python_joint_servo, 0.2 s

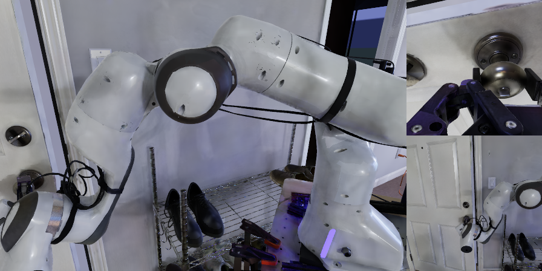R joints 31 67 -1 -76 -117 104 70, 795 210 105, 87 -49 9, 17 12 -98, 54. Camera 86 527 471, 39 -86 -34, -91 -41 0
arm.servo_j([0.533, 1.162, -0.018, -1.333, -2.045, 1.818, 1.230])
arm.gripper.move(0.054)

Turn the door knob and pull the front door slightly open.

arm.servo_j([0.532, 1.157, -0.021, -1.342, -2.051, 1.825, 1.235])
arm.gripper.move(0.088)
